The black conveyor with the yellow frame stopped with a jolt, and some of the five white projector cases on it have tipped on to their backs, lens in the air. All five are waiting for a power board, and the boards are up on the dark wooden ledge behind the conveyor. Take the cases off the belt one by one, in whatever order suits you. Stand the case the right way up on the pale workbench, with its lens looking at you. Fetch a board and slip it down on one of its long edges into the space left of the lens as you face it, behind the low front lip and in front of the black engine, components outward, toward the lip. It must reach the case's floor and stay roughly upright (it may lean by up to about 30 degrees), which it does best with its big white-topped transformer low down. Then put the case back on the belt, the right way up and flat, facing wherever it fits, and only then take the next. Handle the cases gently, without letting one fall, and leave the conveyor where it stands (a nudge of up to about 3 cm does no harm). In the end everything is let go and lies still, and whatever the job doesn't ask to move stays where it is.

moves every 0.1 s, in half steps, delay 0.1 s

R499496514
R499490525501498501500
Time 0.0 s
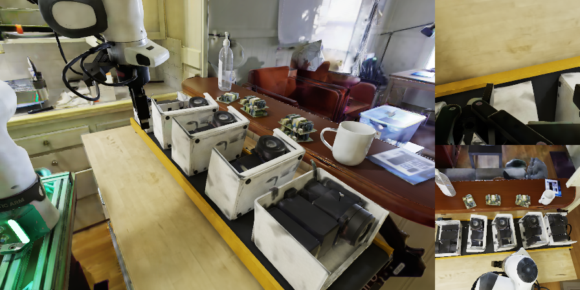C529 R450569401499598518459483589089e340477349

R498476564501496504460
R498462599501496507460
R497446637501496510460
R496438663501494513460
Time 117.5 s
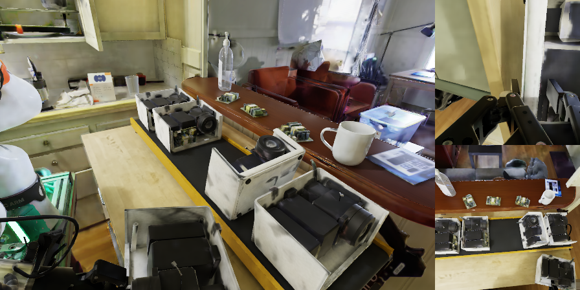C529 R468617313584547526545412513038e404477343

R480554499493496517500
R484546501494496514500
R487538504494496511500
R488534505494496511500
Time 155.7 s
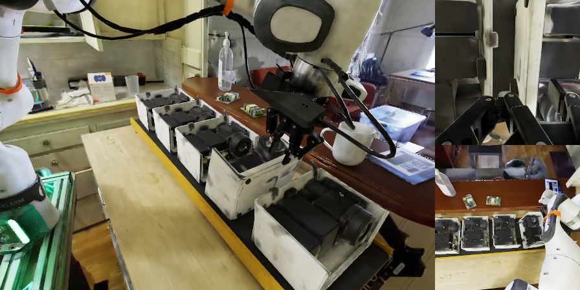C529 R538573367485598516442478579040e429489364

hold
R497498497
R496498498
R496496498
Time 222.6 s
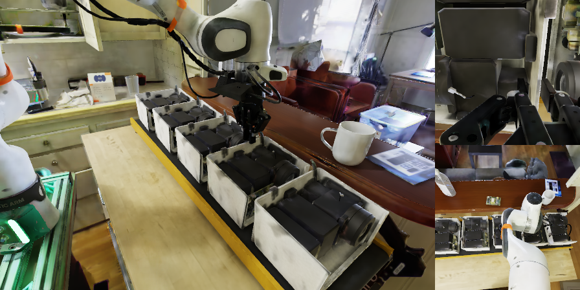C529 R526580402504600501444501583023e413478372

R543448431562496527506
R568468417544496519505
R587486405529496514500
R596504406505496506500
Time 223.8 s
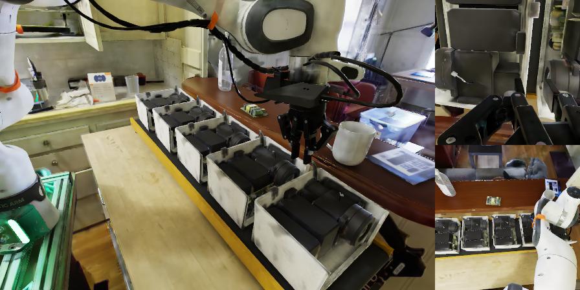C529 R550574364508599491441512580029e427487366

R502540493
R500526500
R500522506
R498522507
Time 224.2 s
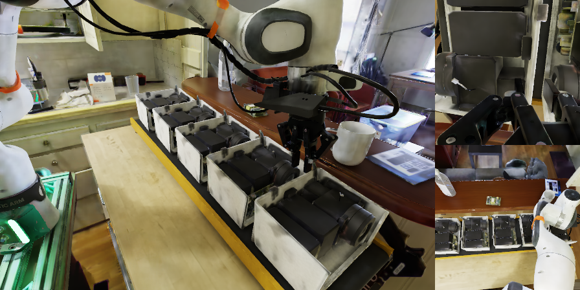C529 R551577362508599489442513580029e427487366

R498522507
R498520507
R500516506
R503510503
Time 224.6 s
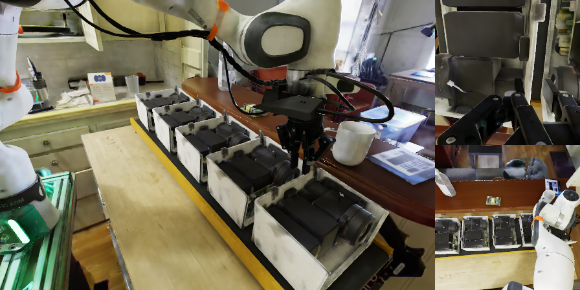C529 R550579363508599489442513581029e428488366

hold
hold
R501496499
R501496499
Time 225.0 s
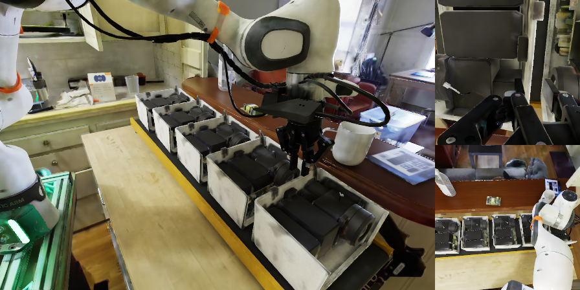C529 R551580363508599489443513581029e428488367

R500496500
R500496500
R500496500
R501496501
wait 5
R500520497
R502540496
R503560492
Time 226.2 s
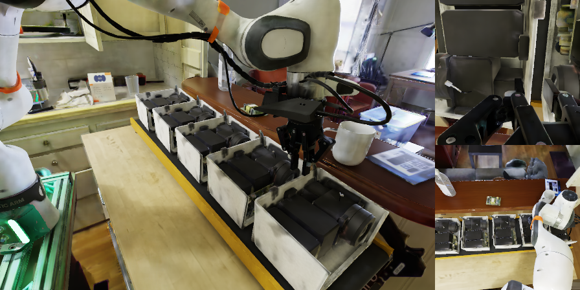C529 R551580363508599489443513581029e428488367

R505576490
R505562490500500500483
R503542494500500500483
R502520496501500499486
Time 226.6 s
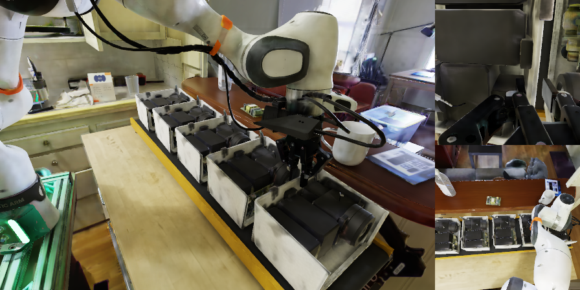C529 R551589362507599489443513581022e431491366

R501506499
hold
R500504497
R499504499
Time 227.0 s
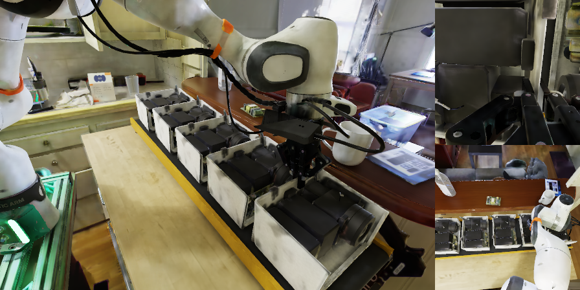C529 R552590362507599489443513581012e431491366

R497504497
R496504498
R497502500
hold
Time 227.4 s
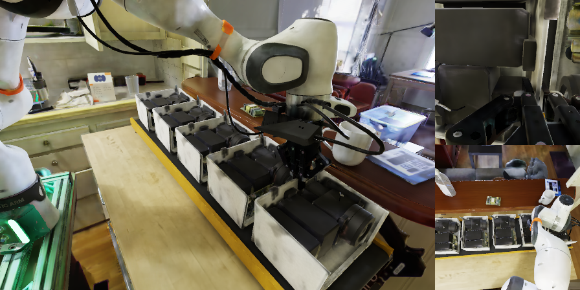C529 R552590361508599489443513581012e431491366

R499510501
R500522500
R500534500
R503542497
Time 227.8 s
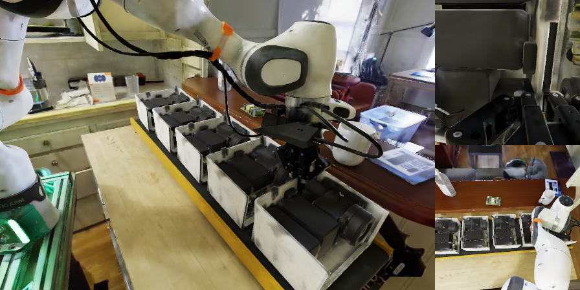C529 R551592361508599489443513581012e432491366

R506540497
R507536499
R507524499
R507514502
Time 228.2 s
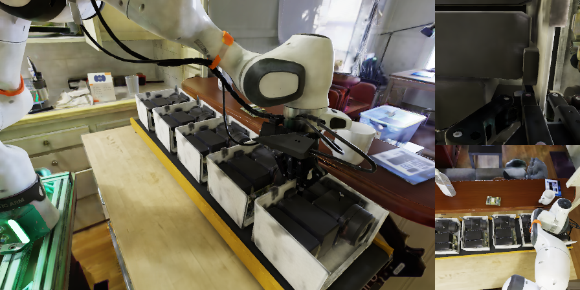C529 R551597361507599489443513581012e433492366

R506506500
R506504500
R506502500
R506502500
R506504500
R506502500
R506502500
R506502500
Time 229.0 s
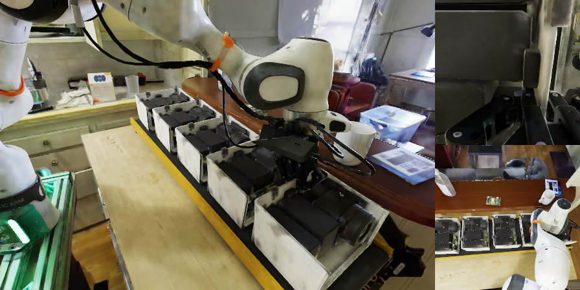C529 R551598361507599489443513581012e433493366

R506500500
R506500500
R504498502
hold
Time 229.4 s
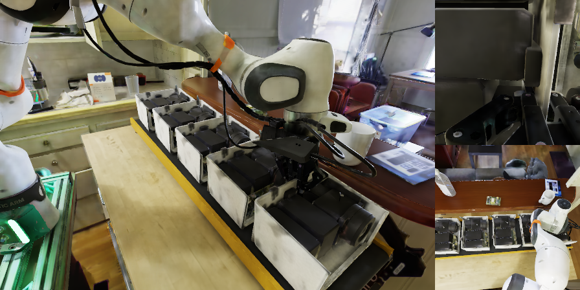C529 R552598361508599489443513581012e434493366

hold
hold
hold
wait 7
R497500500499500501488
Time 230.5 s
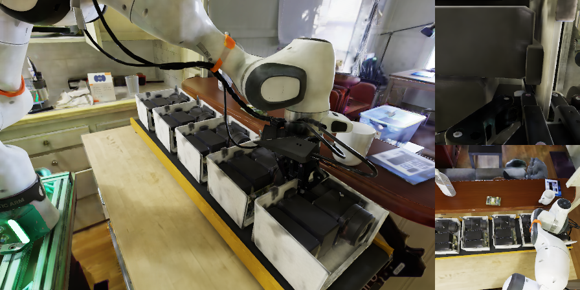C529 R552598361508599490443513581012e434494366

R497500500499500501488
R500500500500500500490
R500500500500500500493
R500500500500500500493
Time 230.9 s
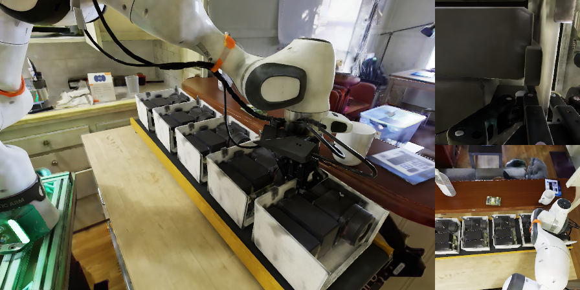C529 R552598361507599490443513581008e434494366

R500500500500500500493
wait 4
R500480500497500500493
R500462500496500498493
R500430497494502497493
R500402494493504495493
R493398480493518495493
R485402468493532495493
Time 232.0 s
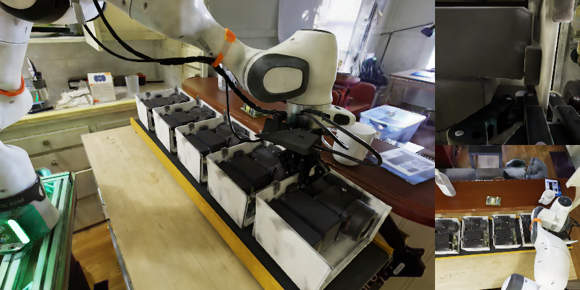C529 R552593361507599489444513581008e433493366

R476426446493552495493
R471448432496566496493
R464466422496576496493
R460474420497582497493
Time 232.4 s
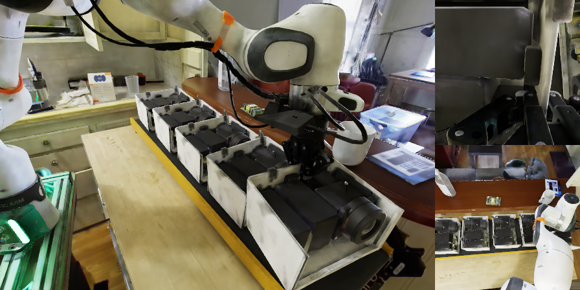C529 R550585354504599485464515592008e430490366

R453482421497584497493
R446484425497584497493
R437488427497584497493
R430494431497584497493
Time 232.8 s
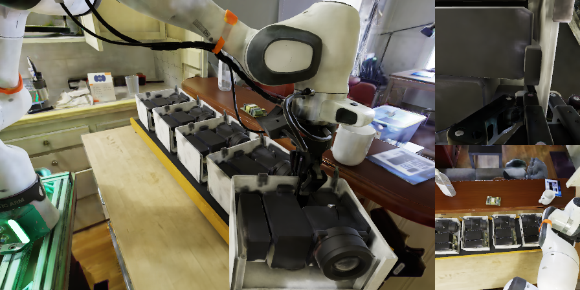C529 R545585341498599484504516599008e430490365

R424498437497584497493
R421500439499584499493
R418502448499584499493
R417502453499584499493
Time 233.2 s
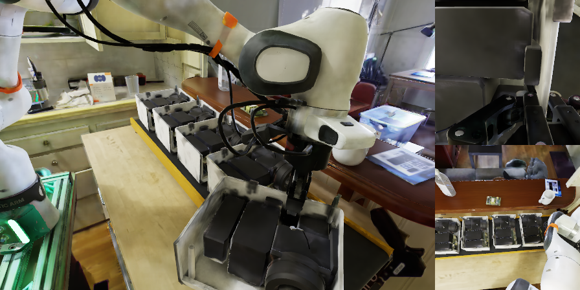C529 R536588330491599485543517588008e428488363

R414504459499584499493
R411504464499584499493
R410506468499580499493
R409508471499576499493
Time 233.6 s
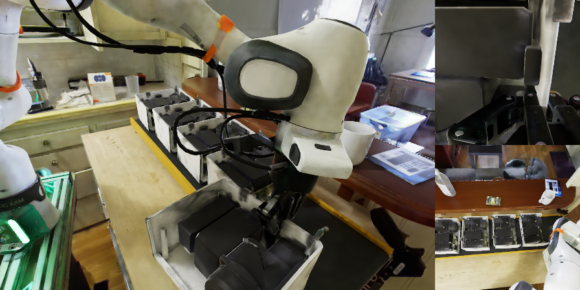C529 R527591323486598489575518564008e426487362

R418514477500566497493
R427520482499556496493
R447534492499540493493
R460546498500528492493
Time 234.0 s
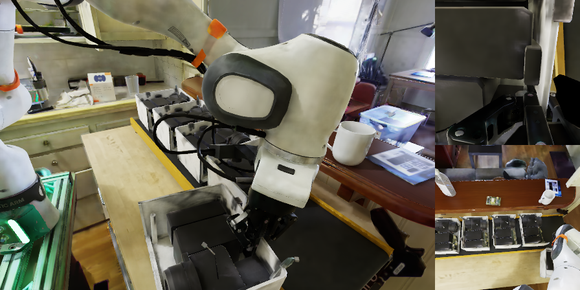C529 R517596318482598494591519537008e424485361

R473534503500516492493
R480516505500510494493
R487500504499508496493
R491490502499506496493
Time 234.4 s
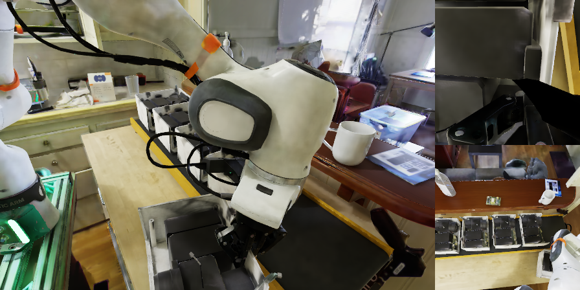C529 R514602317483598496593517531008e423484360

R494502503499506496493
R494514503500506494493
R491524502500504494493
R491530502
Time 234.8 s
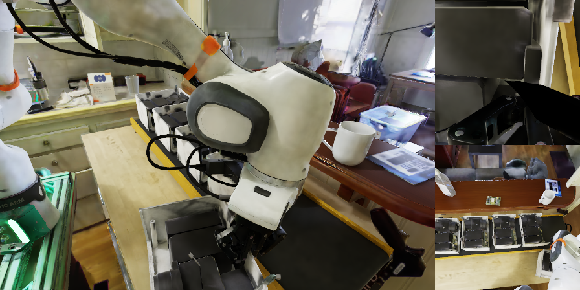C529 R514603317484599496594516530008e424485360

R493530501
R496528501
R499526501
R500526503500502497493
